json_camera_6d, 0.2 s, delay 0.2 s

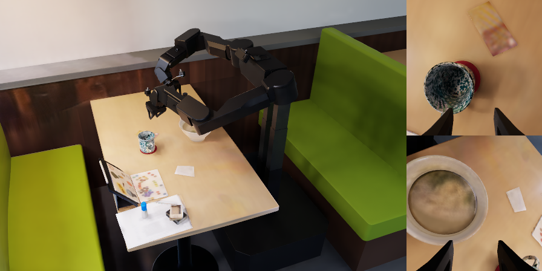R -133 -201 2057, 52 85 -10, -38 13 -91, 39. L -253 -98 1976, -30 65 70, 75 -29 60, 37. Camera 1225, 0 -83 -56
{"right": {"position": [-0.133, -0.201, 2.057], "rotation": [0.760, -0.517, -0.393, -0.383, 0.131, -0.914], "gripper": 0.039}, "left": {"position": [-0.253, -0.098, 1.976], "rotation": [-0.592, -0.700, 0.401, 0.748, -0.292, 0.595], "gripper": 0.037}}

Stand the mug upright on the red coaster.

{"done": true}
